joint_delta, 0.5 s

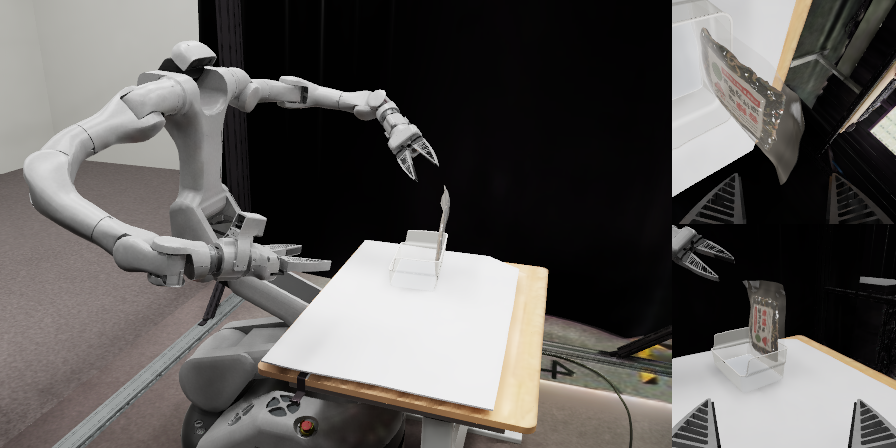R joints -131 -68 27 -96 59 12 59, 433 -279 214, 51 82 -24, 85 -53 -1, 99. L joints 103 85 -12 -96 144 20 43, 571 270 290, 58 -69 -42, 74 24 63, 64. Camera 896 -1407 737, -32 88 -34, 94 34 0

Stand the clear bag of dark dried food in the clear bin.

R500500500500500500500501 L548404398446546419549501
